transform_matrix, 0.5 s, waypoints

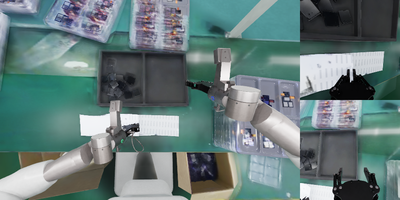R 464 -209 179, 47 15 -87, 4 -99 -14, 68. L 274 51 48, 27 -41 -87, 4 -90 44, 9. Camera 289 16 751, 16 -4 -99, 1 -100 5
right matrix: 0.883 0.041 0.468 0.464 -0.032 -0.989 0.147 -0.209 0.468 -0.145 -0.872 0.179; gripper: 0.068
left matrix: 0.961 0.037 0.274 0.274 0.152 -0.899 -0.411 0.051 0.231 0.437 -0.869 0.048; gripper: 0.009

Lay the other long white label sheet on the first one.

right matrix: 0.883 0.039 0.467 0.464 -0.033 -0.989 0.145 -0.209 0.468 -0.144 -0.872 0.179; gripper: 0.069
left matrix: 0.967 -0.008 0.254 0.269 0.111 -0.885 -0.453 -0.089 0.228 0.466 -0.855 0.035; gripper: 0.000
